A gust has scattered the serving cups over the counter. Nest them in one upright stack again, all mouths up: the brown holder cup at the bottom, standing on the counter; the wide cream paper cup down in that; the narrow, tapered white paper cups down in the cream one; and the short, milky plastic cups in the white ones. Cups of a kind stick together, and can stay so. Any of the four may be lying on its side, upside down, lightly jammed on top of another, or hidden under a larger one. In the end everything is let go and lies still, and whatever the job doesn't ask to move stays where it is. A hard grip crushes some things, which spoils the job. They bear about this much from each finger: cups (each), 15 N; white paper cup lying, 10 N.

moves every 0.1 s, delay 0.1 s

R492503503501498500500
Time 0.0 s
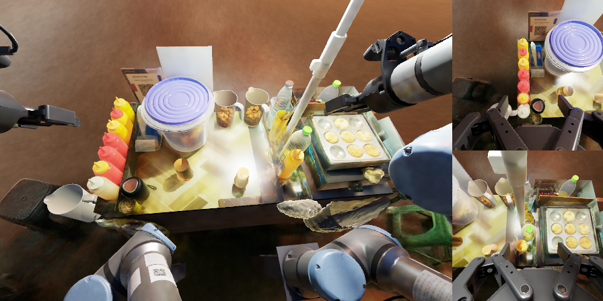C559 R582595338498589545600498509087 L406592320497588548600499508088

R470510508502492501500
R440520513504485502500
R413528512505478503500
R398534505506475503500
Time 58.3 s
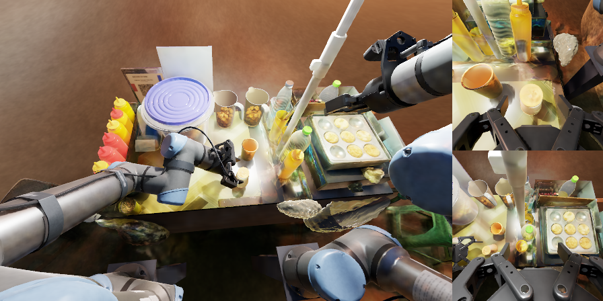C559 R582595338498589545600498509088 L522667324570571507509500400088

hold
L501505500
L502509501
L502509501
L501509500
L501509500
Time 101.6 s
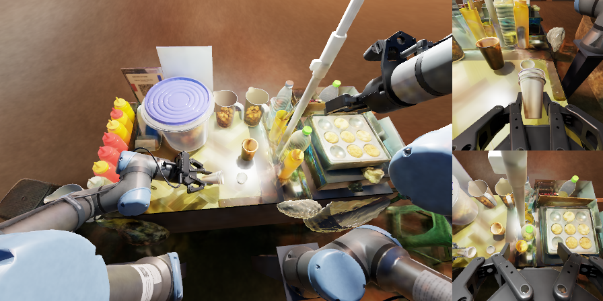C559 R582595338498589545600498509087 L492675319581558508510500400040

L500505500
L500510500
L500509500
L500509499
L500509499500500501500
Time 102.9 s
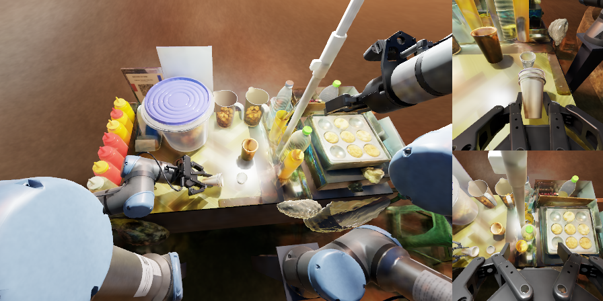C559 R582595338498589545600498509087 L491682319580559508510500400040

L500506499500500501500
L500505499
L501504498
L501503498
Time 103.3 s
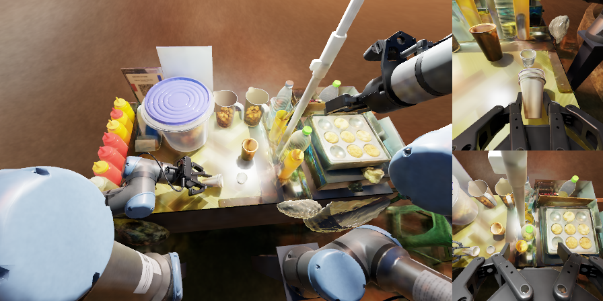C559 R582595338498589545600498509087 L491684320580560508510501400040

L501503498
L500503499
L500504499
L500504499
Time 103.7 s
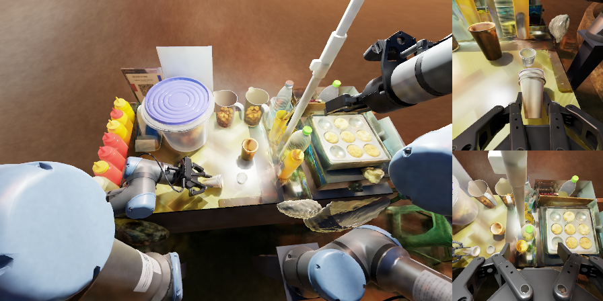C559 R582595338498589545600498509087 L491685319580560508510500400040

L500504499
L500503499
L500503499
L500503498
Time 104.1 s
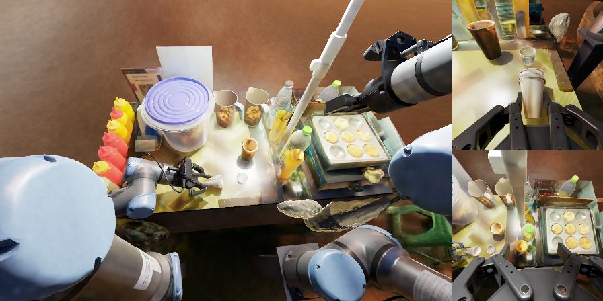C559 R582595338498589545600498509087 L491686319580560508510500400040

L500503498
L500503499
L500503499
L501502499
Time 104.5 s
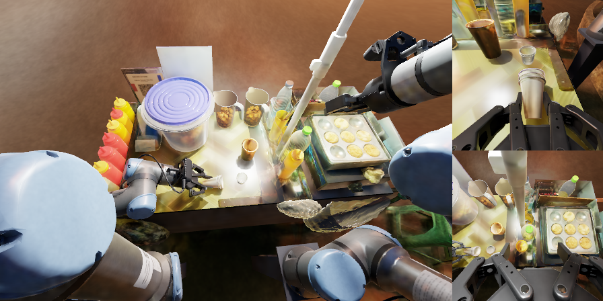C559 R582595338498589545600498509087 L491687319580559508510500400040

hold
hold
hold
hold
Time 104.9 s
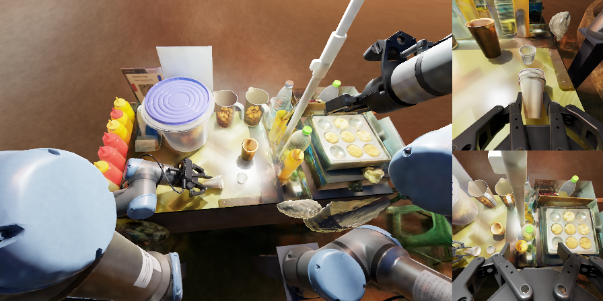C559 R582595338498589545600498509087 L491687319580560508510500400040

L503501499499500508540
L505502500498500516540
L506502501498500521540
L506501502498500521535
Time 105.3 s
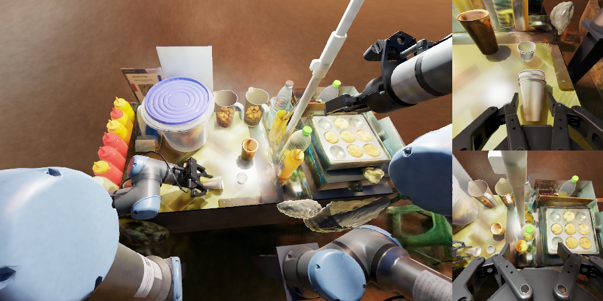C559 R582595338498589545600498509087 L493688319572569507510500400060

L506501502499500521522
L507500502499500521509
L506501501499500520500
L507500501498500520500
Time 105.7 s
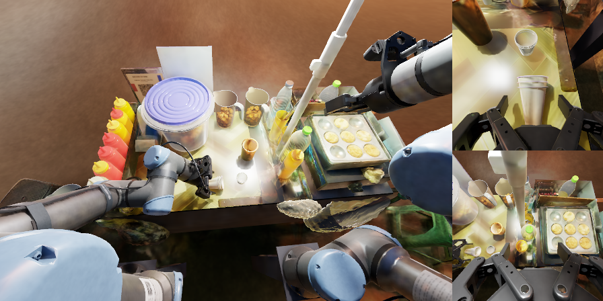C559 R582595338498589545600498509087 L495689319551586505510500400088

L506501501498500520500
L507500502499500520500
L504501501499500513500
L504500501499500512500
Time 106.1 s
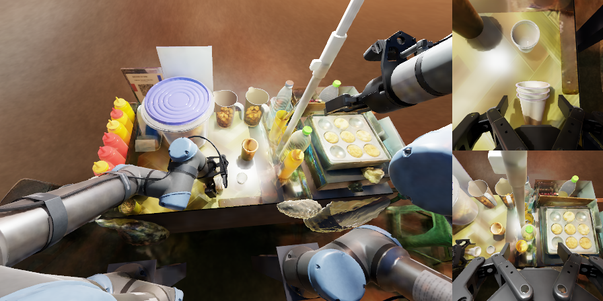C559 R582595338498589545600498509087 L497689319528596503510500400088

L503500501499500512500
L505500502499501514500
L504501501499500512500
L504500501499500511500
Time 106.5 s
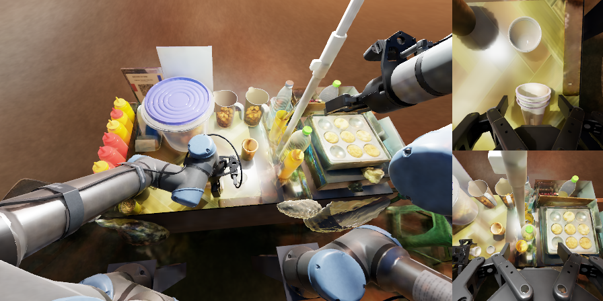C559 R582595338498589545600498509087 L498690319513599501509500400088

L503500501499500511500
L503500501499500509500
L503500501500500508500
L503500501500500508500
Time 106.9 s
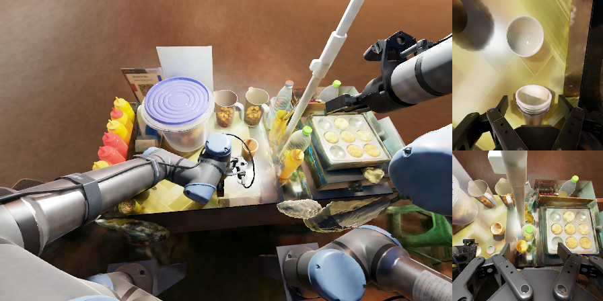C559 R582595338498589545600498509087 L499690320500600499509499400088

L503499501500500508500
L502500501499500507500
L502500501499500507500
L502500501499500506500
